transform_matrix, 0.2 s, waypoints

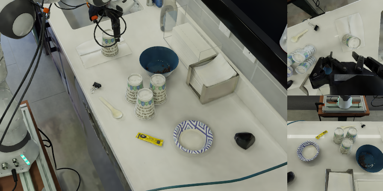R 529 243 159, 2 0 -100, 30 96 1, 77. Camera 112 -854 1158, 29 57 -77, 90 -44 2
matrix: -0.955 0.295 0.023 0.529 0.295 0.955 -0.001 0.243 -0.022 0.006 -1.000 0.159; gripper: 0.077

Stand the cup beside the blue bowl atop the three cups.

matrix: -0.954 0.301 -0.004 0.528 0.301 0.954 0.001 0.281 0.005 0.000 -1.000 0.157
